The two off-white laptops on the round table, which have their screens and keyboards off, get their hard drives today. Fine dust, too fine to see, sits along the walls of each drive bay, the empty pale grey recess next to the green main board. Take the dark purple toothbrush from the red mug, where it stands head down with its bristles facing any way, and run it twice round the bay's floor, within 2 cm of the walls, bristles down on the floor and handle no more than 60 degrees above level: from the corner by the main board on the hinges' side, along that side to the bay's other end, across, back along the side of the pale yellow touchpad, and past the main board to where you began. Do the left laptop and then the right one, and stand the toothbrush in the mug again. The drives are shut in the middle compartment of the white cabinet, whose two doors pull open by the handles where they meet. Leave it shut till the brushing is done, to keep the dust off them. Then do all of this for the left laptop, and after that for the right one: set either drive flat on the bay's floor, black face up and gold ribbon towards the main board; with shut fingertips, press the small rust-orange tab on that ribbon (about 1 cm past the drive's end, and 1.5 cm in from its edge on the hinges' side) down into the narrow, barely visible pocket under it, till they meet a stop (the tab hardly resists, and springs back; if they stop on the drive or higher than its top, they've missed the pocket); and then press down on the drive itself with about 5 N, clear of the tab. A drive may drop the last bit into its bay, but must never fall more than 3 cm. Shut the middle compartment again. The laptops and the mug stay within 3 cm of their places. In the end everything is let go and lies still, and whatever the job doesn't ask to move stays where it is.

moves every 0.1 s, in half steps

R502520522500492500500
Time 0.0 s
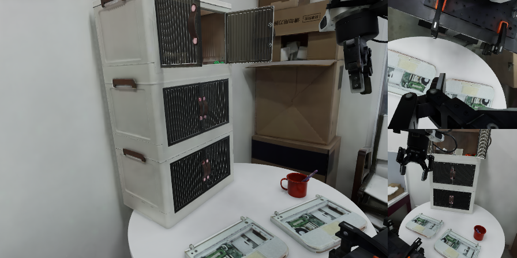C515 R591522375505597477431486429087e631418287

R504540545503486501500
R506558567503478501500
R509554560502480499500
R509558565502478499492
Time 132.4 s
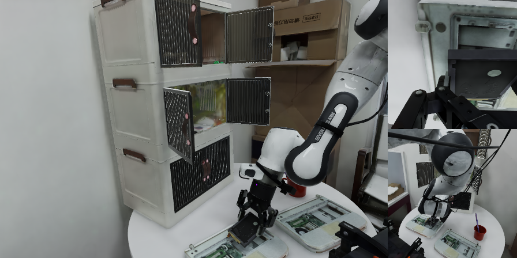C515 R538631413463592489556512418074e625487394

R503494498
R503494498
R503494498
R503494498
R503494498
R503494498
R503494498
R505502497
R508510497
R510520496
R508528497
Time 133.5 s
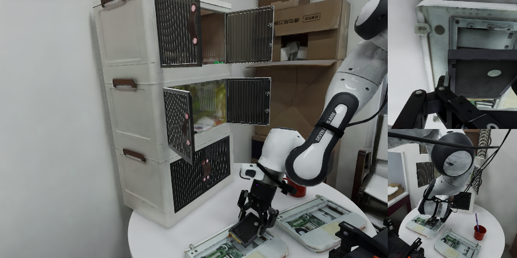C515 R539632413464593489556512418074e625487394

R503534498
R497538499
R493536500
R491534501
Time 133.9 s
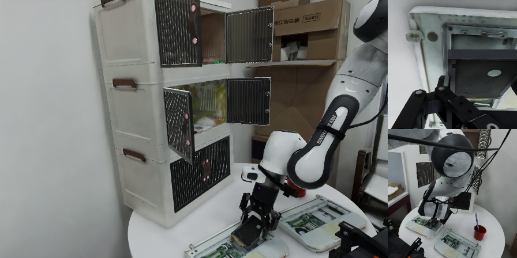C515 R540634413465593489556511418074e625488394

R493528497
R496524493
R495522491500500500490
R494522490496500498490
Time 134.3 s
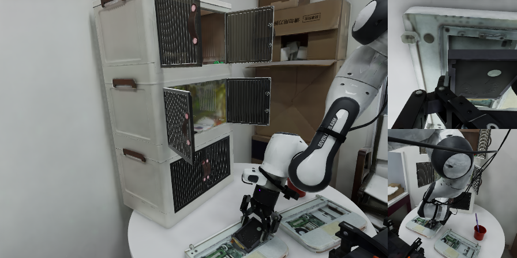C515 R540636412465593489556512418074e624489395

R490522492492500495490
R489522493490500495490
R486524492486500492490
R483522492485502491490
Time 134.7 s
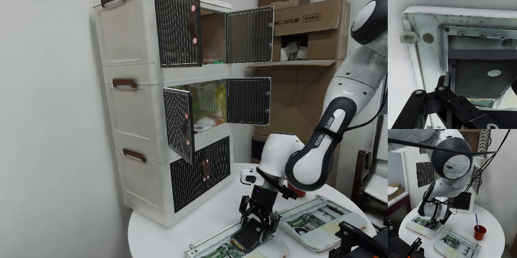C515 R540636412467594487556508418074e624489395

R479522492484500493490
R477520493484500493490
R481520495486498497490
R483518496490498499490
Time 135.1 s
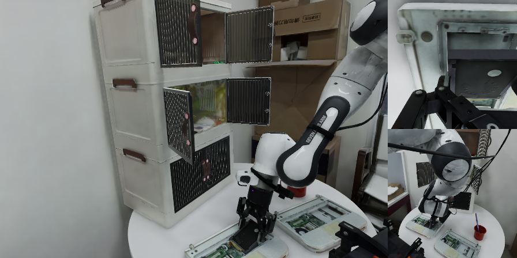C515 R538637411471594483556502417074e623490395

R488516496492498503490
R490516495494498501490
R491516496494498501490
R491514496494498501490
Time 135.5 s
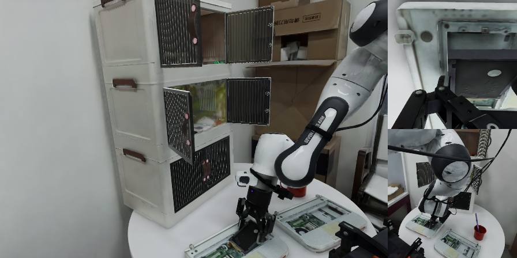C515 R538638411471594482556501417074e623491395

R492512498494498501490
R492508498
R493504497
R495500496
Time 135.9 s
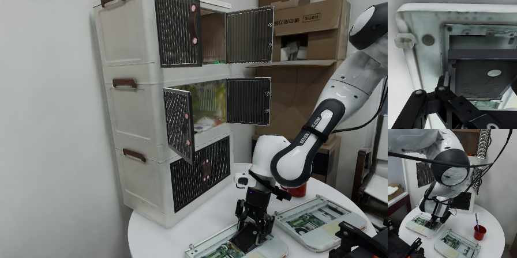C515 R537639411471594480556500417074e623493395

R496498493
R496498493
R496498493
R496498493
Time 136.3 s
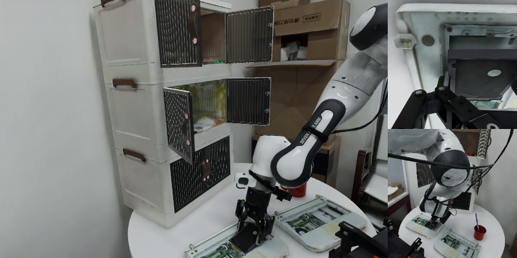C515 R537639411471594480556500417074e623493395

R496498493
R496498493
R496498493
R496498493
R498498497501500502514
R500498500
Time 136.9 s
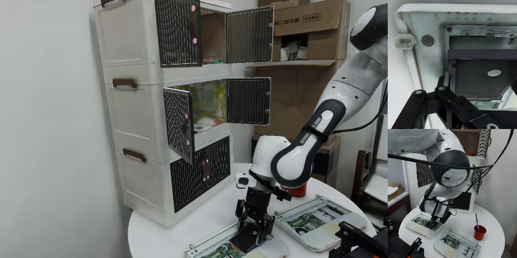C515 R537639411471593480556500417078e623494395

R500496500501500502505
R506496506
R518482514
R526466519
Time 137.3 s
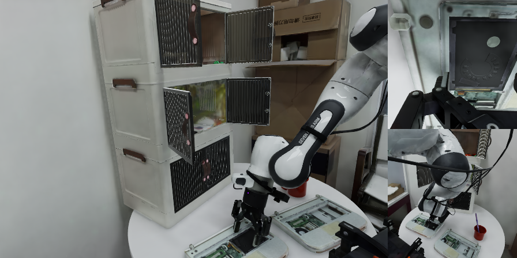C515 R533638409469592478557500418079e624494395

R520448518502502499491
R518434514500500500491
R496446505494500506460
R479462497491498508460
